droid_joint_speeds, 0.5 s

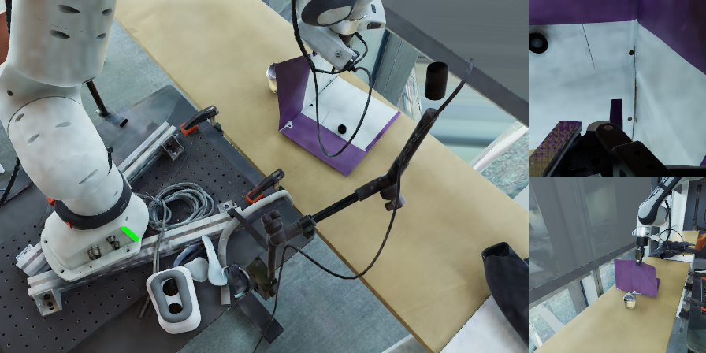R joints -4 30 4 -111 18 142 -28, 631 39 213, 4 24 -97, -23 95 23, 60. Camera 15 -503 990, 32 41 -86, 79 -62 0

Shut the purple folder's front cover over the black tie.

[-0.36, 0.34, 0.10, 0.36, 0.19, -0.28, -0.43, 0.32]
